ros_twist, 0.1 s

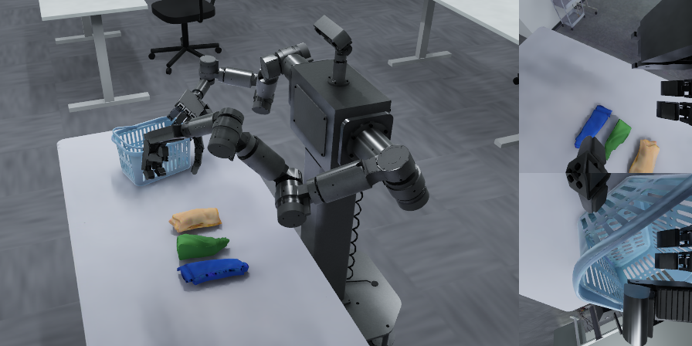R 390 -554 125, 48 -10 -87, -76 -54 -36, 83, tips -60 -46 147, -84 -142 146, -59 -160 143, -6 -90 64. L 517 63 363, -14 37 -92, 86 -41 -29, 90, tips -59 64 140, -78 163 130, -58 193 128, -11 105 33. Base. Camera 742 1409 1276, -27 -78 -56, -94 33 0

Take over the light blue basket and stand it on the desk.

right_twist: {linear: {x: -0.014, y: -0.005, z: 0.252}, angular: {x: 0.00, y: -0.03, z: 0.00}}
right_gripper: {position: 0.087}
right_thumb: {thumb_x: 0.000, thumb_y: 0.000, thumb_z: 0.000}
right_index: {index_x: 0.000, index_y: 0.000, index_z: 0.000}
right_middle: {middle_x: 0.000, middle_y: 0.000, middle_z: 0.000}
right_ring: {ring_x: 0.000, ring_y: 0.000, ring_z: 0.000}
left_twist: {linear: {x: 0.000, y: 0.000, z: 0.000}, angular: {x: 0.00, y: 0.00, z: 0.00}}
left_gripper: {position: 0.093}
left_thumb: {thumb_x: 0.000, thumb_y: 0.000, thumb_z: 0.000}
left_index: {index_x: 0.000, index_y: 0.000, index_z: 0.000}
left_middle: {middle_x: 0.000, middle_y: 0.000, middle_z: 0.000}
left_ring: {ring_x: 0.000, ring_y: 0.000, ring_z: 0.000}
cmd_vel: {linear: {x: 0.000, y: 0.000}, angular: {z: 0.00}}
